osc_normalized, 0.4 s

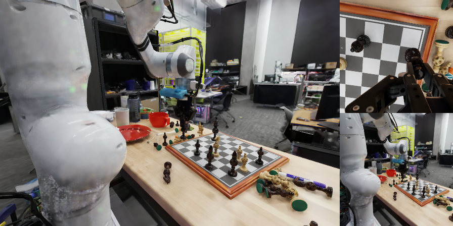R 472 174 124, -2 0 -100, 1 100 0, 16. Camera -32 -309 361, 63 73 -25, 75 -66 -1

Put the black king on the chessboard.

[-0.001, -0.001, -0.008, 0.000, 0.000, 0.000, 1.00]
